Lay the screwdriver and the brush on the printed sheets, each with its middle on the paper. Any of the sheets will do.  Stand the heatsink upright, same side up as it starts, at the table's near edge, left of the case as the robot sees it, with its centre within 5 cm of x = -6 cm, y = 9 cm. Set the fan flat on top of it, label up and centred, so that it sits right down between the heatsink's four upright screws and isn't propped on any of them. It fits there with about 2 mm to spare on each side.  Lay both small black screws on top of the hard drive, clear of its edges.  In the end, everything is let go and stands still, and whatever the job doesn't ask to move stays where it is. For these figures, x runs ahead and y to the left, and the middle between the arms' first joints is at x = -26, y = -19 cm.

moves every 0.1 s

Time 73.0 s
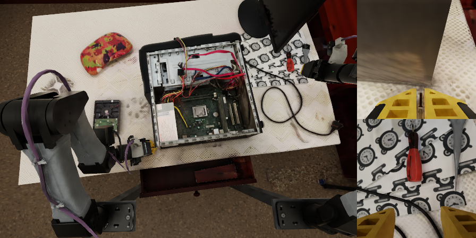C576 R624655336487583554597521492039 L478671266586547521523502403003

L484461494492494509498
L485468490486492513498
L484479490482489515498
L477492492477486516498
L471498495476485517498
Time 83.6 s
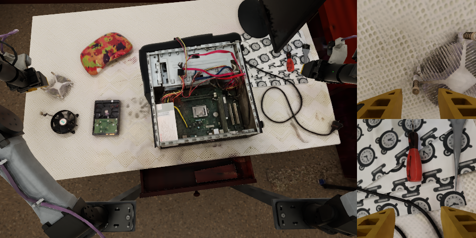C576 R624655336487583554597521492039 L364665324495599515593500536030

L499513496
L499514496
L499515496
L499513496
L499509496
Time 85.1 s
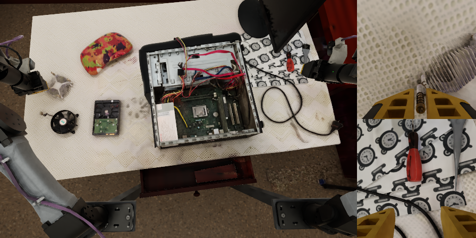C576 R624655336487583554597521492039 L363671323495599514593500537007

L502500499500500499495
L503500499500500499495
L503500499500500499495
L503500499
L503500499
L502500499
L502500499
L502500499
L502500499
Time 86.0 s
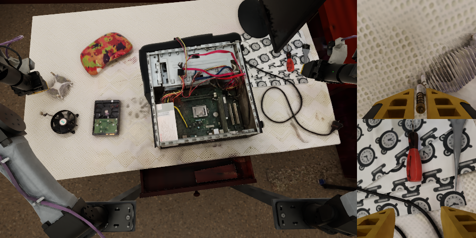C576 R624655336487583554597521492039 L362671323494599514593500537007

L502500500
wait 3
L501487501
L501475501
L504461498
L507447495500499500495
L515443488501496501495
L521442485503493503495
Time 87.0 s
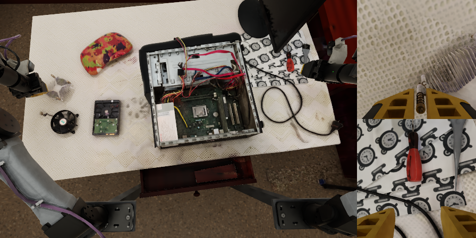C576 R624655336487583554597521492039 L367665317499600508592498539007

L523447483505491504495
L521458489507492506495
L521468492508493508495
L520474492508493508495
L510476500508495508495
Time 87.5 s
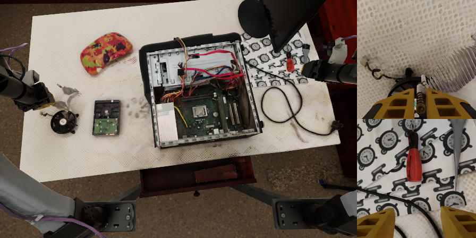C576 R624655336487583554597521492039 L381659304501600506589497546007

L507476501509494509495
L508476499509494510495
L516476491508493509495
L509476498507495508495
L509477499507494508495
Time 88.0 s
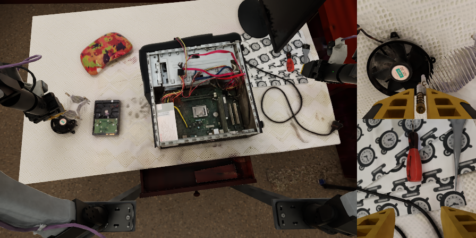C576 R624655336487583554597521492039 L392657294500600507586497552007

L510479498508493509495
L518481489507492508495
L511481496506494508495
L509481498507494508495
L510482497507493508495
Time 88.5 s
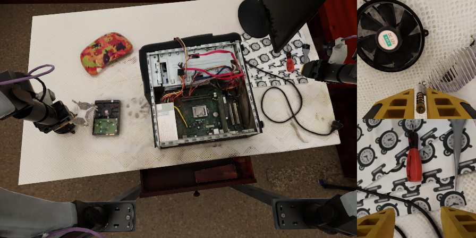C576 R624655336487583554597521492039 L402656286498600507582498557007

L517483488506492508495
L511483495506494507495
L511485495506493507495
L511485494507493508495
L519486487506492507495
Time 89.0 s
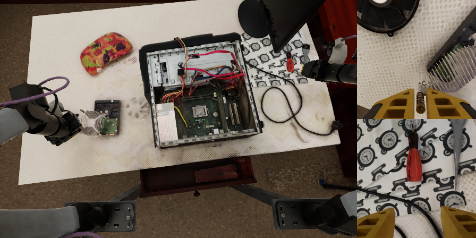C576 R624655336487583554597521492039 L413655276496600507578499562007

L512486494506494507495
L511487495505493506495
L513488492505492507495
L520489485505491506495
L513488492505493506495
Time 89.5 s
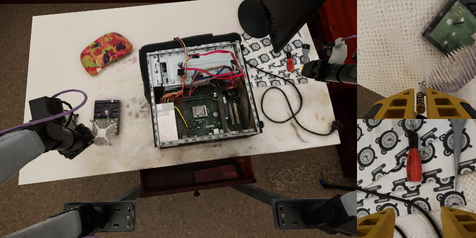C576 R624655336487583554597521492039 L423654267494600507575499566007

L512489492505492506495
L514490489504491506495
L521491481504491506495
L514491488503492505495
L513495487503490505495
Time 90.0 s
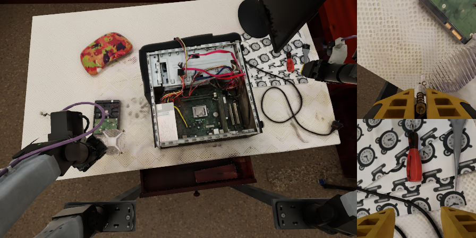C576 R624655336487583554597521492039 L433653258493599509571499570007

L515500485503489505495
L520504480503490505495
L512514489503491505495
L503520500504491505495
L497524508505493505495
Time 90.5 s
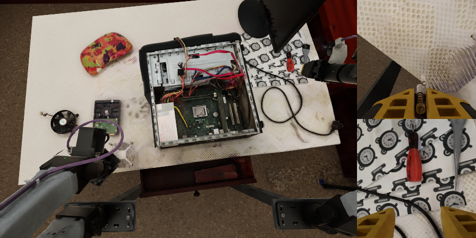C576 R624655336487583554597521492039 L441661247492600502566504575007

L495515516508495505495
L496510526512497505495
L496507531514498504495
L496506527511499504495
L495505524510499504495
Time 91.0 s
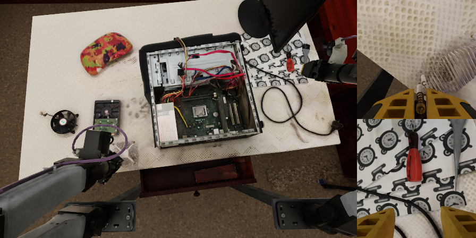C576 R624655336487583554597521492039 L441667249491599506564501577007

L495504522509499505495
L495502519508499505495
L495501517507499505495
L495500517506500505495
L494501514505500505495
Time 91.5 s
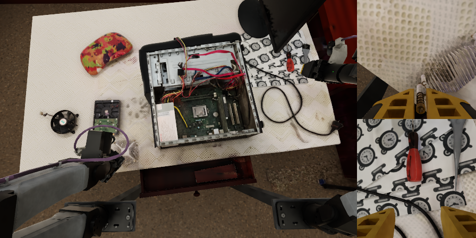C576 R624655336487583554597521492039 L441669250491599509564499577007

L494501512504500505495
L494500511504500505495
L494501509503500505495
L494501508502500505495
L494501507501500505494
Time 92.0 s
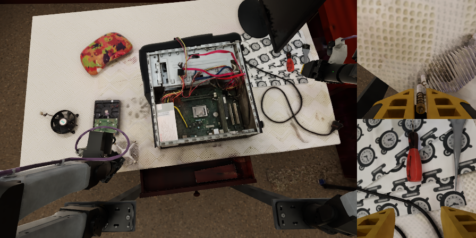C576 R624655336487583554597521492039 L441670249491599507564500577007

L494499508502500505494
L494498510503500505494
L494498510503500505494
L494498510503500505494
L494498510503500505494
L494498510503500505495
L495498509503500504494
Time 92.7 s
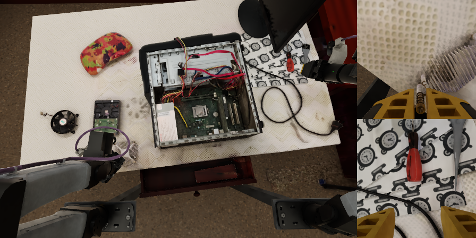C576 R624655336487583554597521492039 L440671249489599507564501577007

L496498509502500503494
L497498508
L499498508
L500499505
L501499502
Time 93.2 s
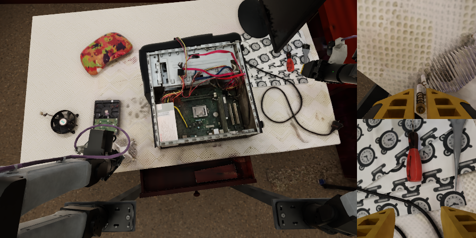C576 R624655336487583554597521492039 L439670251486599509564502577007

hold
hold
L501500501501500499519
L501499501501500499519
L501498501501500499514
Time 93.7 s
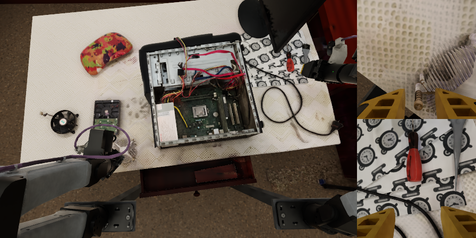C576 R624655336487583554597521492039 L439670252486599510564501577024

L501498500
L500482500500502500500
L499467500500504500500
L497458498500512500500
L494459489497519502500
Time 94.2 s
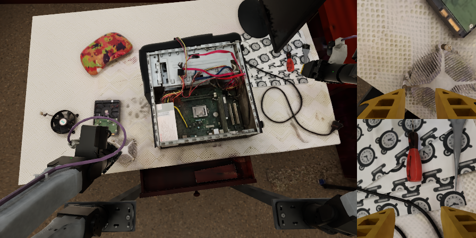C576 R624655336487583554597521492039 L440659258487597521568493573024

L492465479492525503500
L492467476490528503500
L495479479490522502500
L500491482491515500500
L503501483491509499500
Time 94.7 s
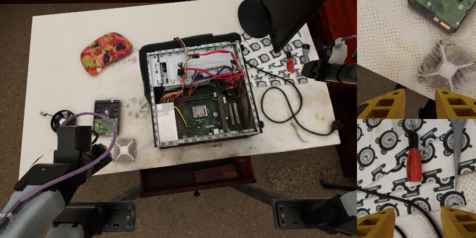C576 R624655336487583554597521492039 L436649255486597520582500557024

L503502487494505498500
L503501492496504497500
L503501494497503497500
L503500495498502497500
L503500498
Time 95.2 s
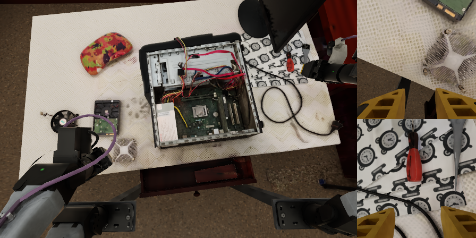C576 R624655336487583554597521492039 L437649252488598516585502553024

hold
hold
hold
hold
hold
L486499508500500500500
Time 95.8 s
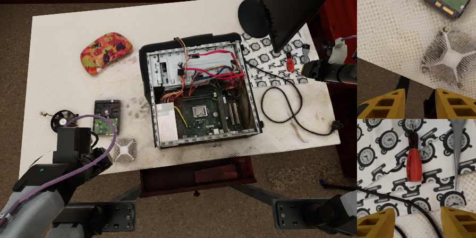C576 R624655336487583554597521492039 L437649252489598516585501553024

L473499515498501499500
L464499522497503499500
L475500520498507499500
L476500523500509499500
L473500524500509498500
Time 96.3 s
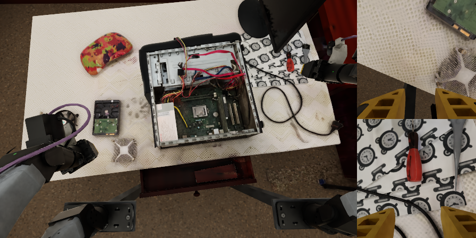C576 R624655336487583554597521492039 L425648257491599510584502555024

L465501526498507498500
L473501522500507499500
L475501522499508499500
L473502521498508498500
L466503523497507497500
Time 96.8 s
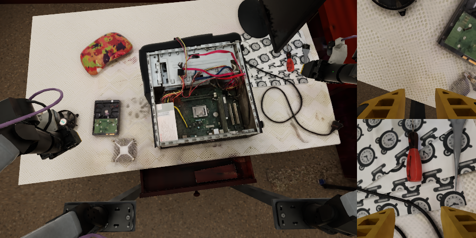C576 R624655336487583554597521492039 L411647267493599510586501551024

L475504515497506497500
L478505512496506497500
L478506512494506496500
L471506516493505495500
L478506511494504496500
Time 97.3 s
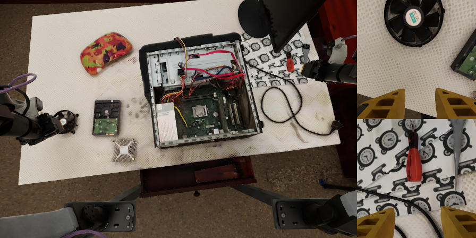C576 R624655336487583554597521492039 L396646276494599508588502548024

L479507510494505496500
L479508509493505495500
L472509513493505494500
L480509508494504495500
L483516506493504494500
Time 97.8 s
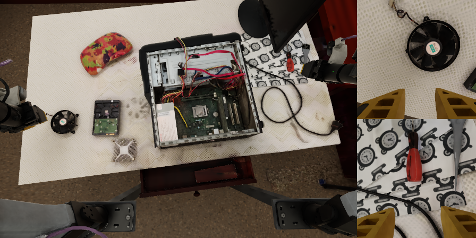C576 R624655336487583554597521492039 L384645283495600506590502544024

L487523505492504494500
L484527507492504494500
L489524503494503495500
L497524498495502495500
L502524495495502496500
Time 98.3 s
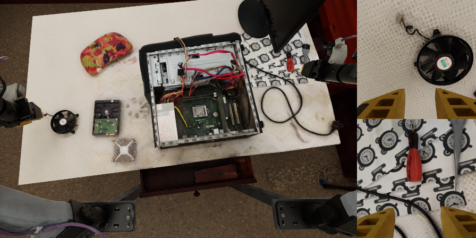C576 R624655336487583554597521492039 L377650287498600502591501542024

L504526495496501496500
L504526496497501497500
L503524498498501498500
L502524499
L503526497498500498500
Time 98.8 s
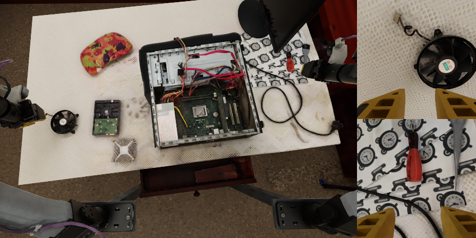C576 R624655336487583554597521492039 L377654287499600501591501541024

L504527496497500497500
L505526496497500497500
L505523495497500497500
L504519496498500498500
L504517496
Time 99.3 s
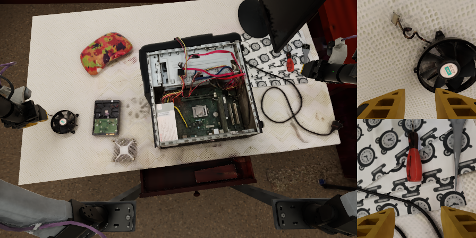C576 R624655336487583554597521492039 L377656287499600501591501541024

L505517495498500498500
L505517494497500498500
L506517494497500497500
L506516494497500497500
L505511495498500498500
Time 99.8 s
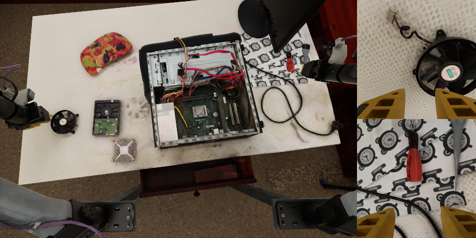C576 R624655336487583554597521492039 L377660286500600499591500541024

L503505497
hold
hold
L500498501
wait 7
L499507499
L498513498500501500500
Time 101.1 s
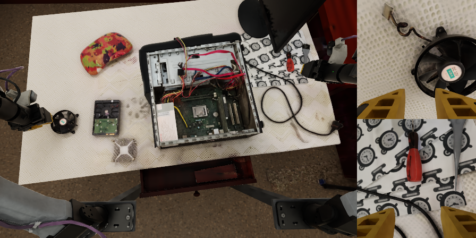C576 R624655336487583554597521492039 L378661286501600499591500541024

L498515498
L498518497
L499520497
L500520497
L499517498499502500500
